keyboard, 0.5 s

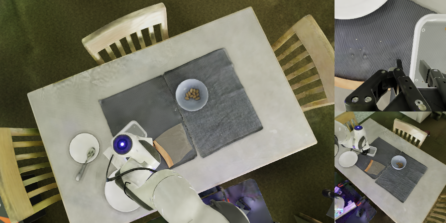R -142 1248 18, 2 100 -1, -69 2 73, 35. Camera 1294, 0 99 14, 100 0 0

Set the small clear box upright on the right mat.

> w1 x35
